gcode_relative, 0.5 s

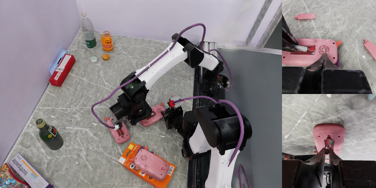R 272 -6 47, -10 -10 -99, 69 -73 0, 9. L 207 -40 39, 67 -71 -21, -73 -68 2, 0. Camera 216 461 850, 10 -58 -81, -98 -19 1

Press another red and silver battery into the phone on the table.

T1 G91 G1 X-0.3 Y-0.4 Z-0.1 A0.0 B-0.2 C0.1 S0.0
